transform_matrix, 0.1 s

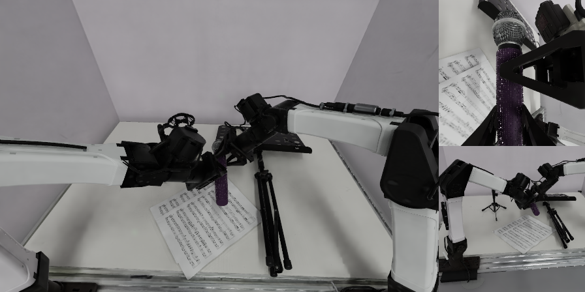R 334 2 167, 0 69 -72, 2 72 69, 42. L 274 8 170, 49 -59 -64, 2 -72 69, 37. Camera -88 6 591, 75 0 -66, 2 -100 2
right matrix: -1.000 0.019 0.000 0.334 0.013 0.722 0.692 0.002 0.013 0.692 -0.722 0.167; gripper: 0.042
left matrix: 0.870 0.019 0.492 0.274 0.351 -0.725 -0.593 0.008 0.345 0.689 -0.638 0.170; gripper: 0.037

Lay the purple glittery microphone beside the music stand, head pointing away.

right matrix: -1.000 0.018 -0.001 0.334 0.012 0.722 0.692 0.002 0.013 0.692 -0.722 0.167; gripper: 0.000
left matrix: 0.872 0.022 0.490 0.275 0.349 -0.729 -0.589 0.008 0.344 0.684 -0.643 0.167; gripper: 0.076
